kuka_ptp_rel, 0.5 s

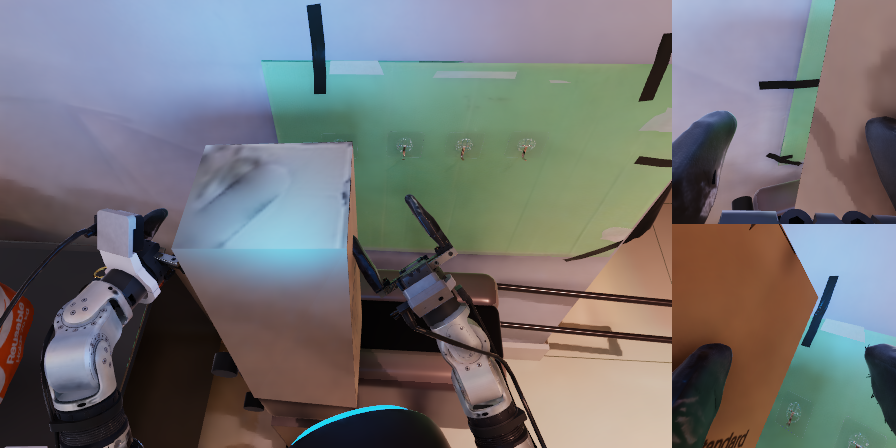R joints -4 -13 0 -31 -2 -2 12, 322 -110 431, 81 33 49, 17 -92 34, 76. L joints -47 42 6 1 -40 60 -31, 414 136 412, 76 -60 -24, -60 -80 9, 75. Camera 3 4 946, 55 -9 -83, -26 -96 -6

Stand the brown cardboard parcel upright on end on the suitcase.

R: PTP_REL {A1 -10.15, A2 -1.39, A3 -1.73, A4 24.13, A5 -0.36, A6 -17.70, A7 0.37}
R: GRIP(79.4)
L: PTP_REL {A1 -7.99, A2 -6.19, A3 -6.66, A4 19.77, A5 8.29, A6 -13.50, A7 -3.21}
L: GRIP(78.9)
